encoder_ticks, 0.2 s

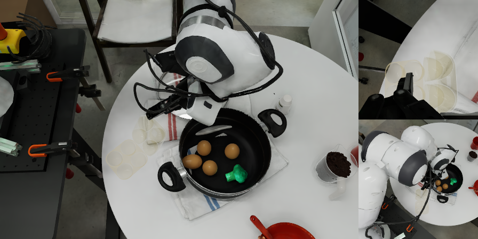R joints 9 47 -11 -112 14 117 46, 403 -3 145, -64 12 -76, 69 54 -49, 74. Camera 451 -351 765, 0 46 -89, 100 -6 -2
2145,2580,1920,776,2212,3382,2571,74

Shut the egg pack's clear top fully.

2181,2679,1911,876,2181,3319,2642,74
